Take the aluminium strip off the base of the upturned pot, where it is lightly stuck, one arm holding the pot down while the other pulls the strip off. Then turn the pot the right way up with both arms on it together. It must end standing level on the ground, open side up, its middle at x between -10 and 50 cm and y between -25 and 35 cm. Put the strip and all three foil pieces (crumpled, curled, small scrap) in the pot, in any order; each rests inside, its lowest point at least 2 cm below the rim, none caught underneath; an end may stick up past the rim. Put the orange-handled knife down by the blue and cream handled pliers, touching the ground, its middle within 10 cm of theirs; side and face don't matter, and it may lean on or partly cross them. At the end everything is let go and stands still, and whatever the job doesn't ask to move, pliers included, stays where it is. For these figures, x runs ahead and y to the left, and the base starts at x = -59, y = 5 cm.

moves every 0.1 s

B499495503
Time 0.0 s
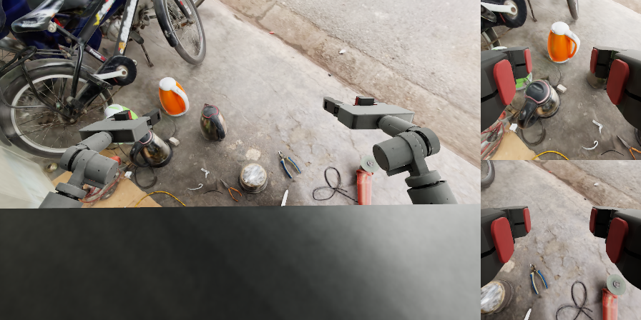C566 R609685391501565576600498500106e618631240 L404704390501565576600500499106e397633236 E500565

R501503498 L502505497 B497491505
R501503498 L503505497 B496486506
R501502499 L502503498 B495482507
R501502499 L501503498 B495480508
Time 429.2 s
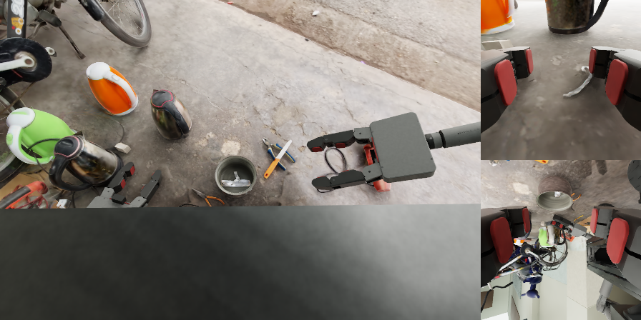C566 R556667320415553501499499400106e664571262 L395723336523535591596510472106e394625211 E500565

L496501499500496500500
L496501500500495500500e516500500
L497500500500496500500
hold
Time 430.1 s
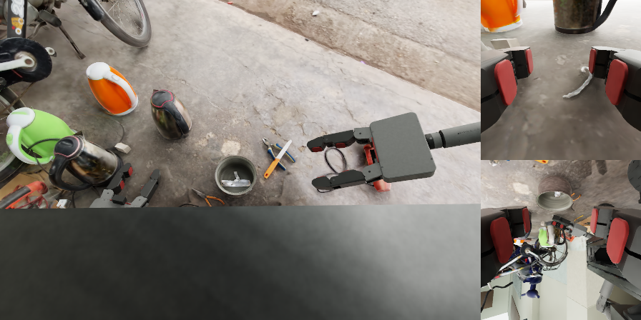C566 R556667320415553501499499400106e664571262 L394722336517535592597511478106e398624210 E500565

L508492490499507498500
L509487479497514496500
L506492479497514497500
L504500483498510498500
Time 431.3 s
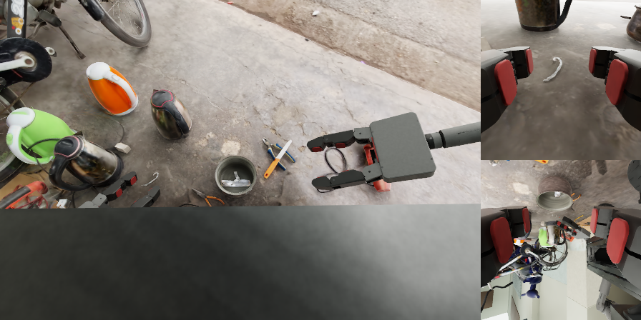C566 R556667320415553501499499400106e664571262 L399720321549537579585501447106e375622210 E500565

L501500496499503499500
L500502497500502500500
L501504497500502500500
L501503498
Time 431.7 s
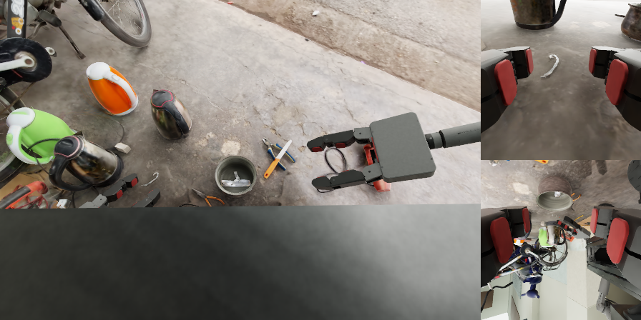C566 R556667320415553501499499400106e664571262 L399721319552537577583500444106e372622213 E500565

L500503499500502499500
L500503498
L500502500e496501508
L501503498499501500500
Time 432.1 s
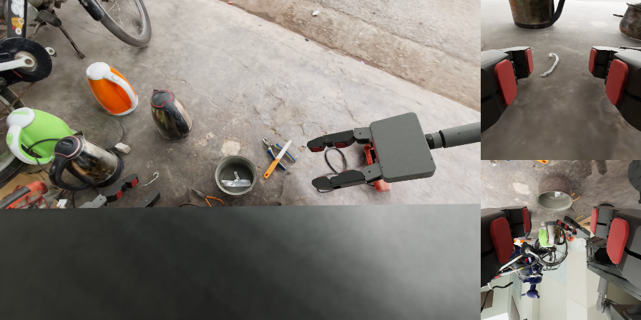C566 R556667320415553501499499400106e664571262 L399722319553537576582499443106e369622217 E500565

L501503498499502500500
L501503498e493500514
L500503499500501499500
L501503498500502499500e492500519
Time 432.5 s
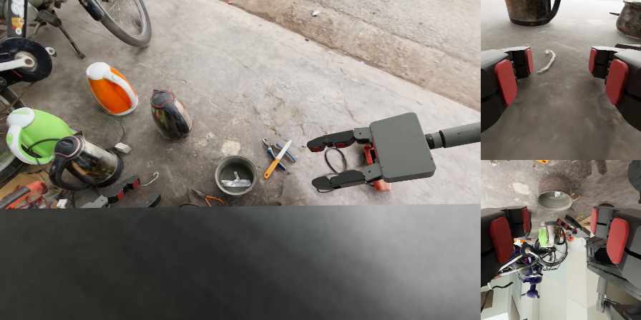C566 R556667320415553501499499400106e664571262 L400723318556537574581498441106e368622220 E500565

L500502499
L500502499
hold
Le496499507
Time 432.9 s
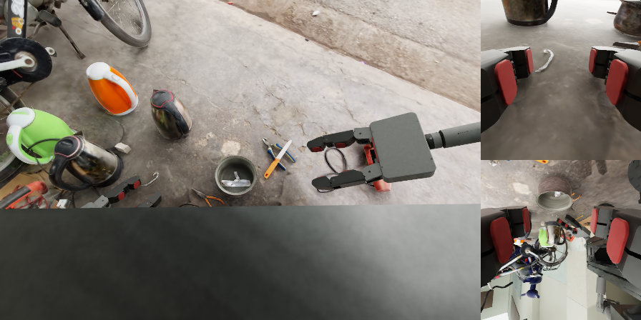C566 R556667320415553501499499400106e664571262 L400724317557537574580499440106e366621224 E500565

Le497500506
Le497500506
Le497500506
Le497500506
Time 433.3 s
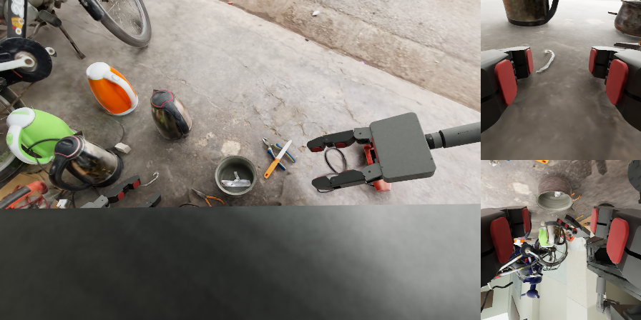C566 R556667320415553501499499400106e664571262 L400723317556537574580499440106e366621224 E500565

Le497500506
Le497500506
L504501497e501501500
L507501495e505501493
L509500495500498500500e515503480
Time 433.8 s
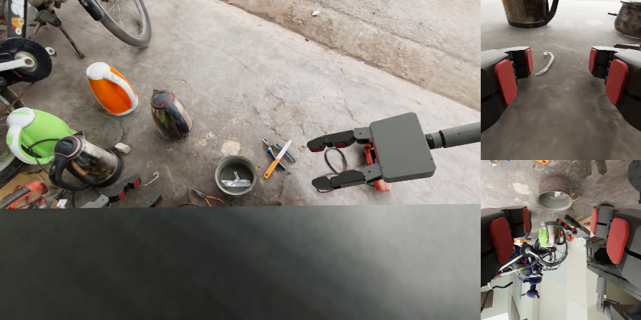C566 R556667320415553501499499400106e664571262 L402723318556536574580499440106e368622221 E500565

L510501496500495500500
L510501496500493500500
L509501497499493500500
L506501497499496499500
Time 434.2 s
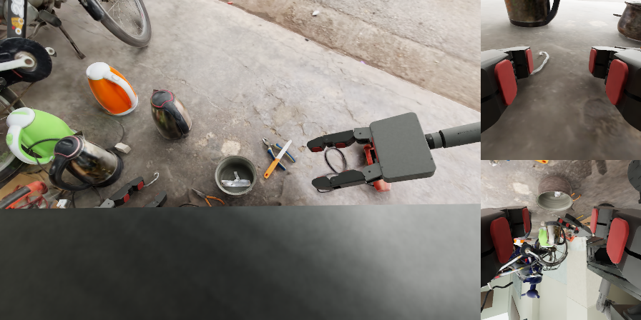C566 R556667320415553501499499400106e664571262 L406723316550537579585499447106e378623211 E500565

L505501497500497499500e511500492
L506501499500496500500
L506501500500496500500
L506501498500496500500
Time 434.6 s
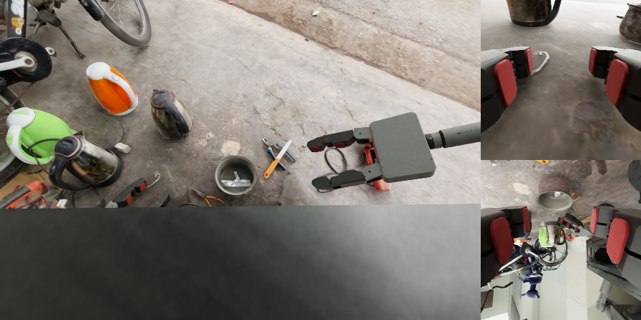C566 R556667320415553501499499400106e664571262 L408723316546536581587499451106e384623207 E500565

L505500499500496500500
L505500499500496500500
L505500499500497500500
L504501499500497500500
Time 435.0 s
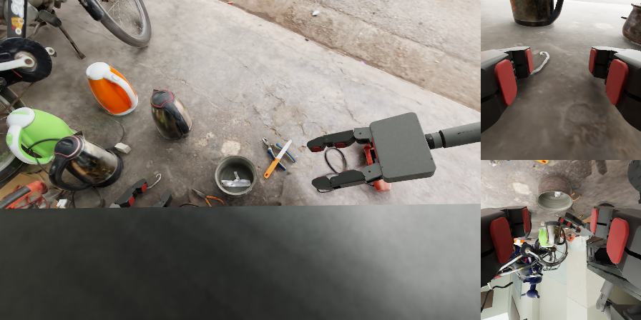C566 R556667320415553501499499400106e664571262 L410723316541536583590498456106e389622204 E500565

L504501500
L504501500500497500500
L504500500500497500500
L504500499500497500500
